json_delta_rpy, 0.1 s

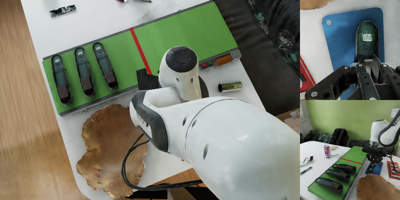R 507 112 53, 0 0 -100, 98 19 0, 18. Camera 298 178 854, 24 0 -97, 5 -100 1

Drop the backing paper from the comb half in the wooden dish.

{"arm": {"position": {"x": 0.4, "y": 0.1, "z": 8.6}, "rotation": {"roll": 0.0, "pitch": 0.1, "yaw": 0.4}, "grip": 0.00}}
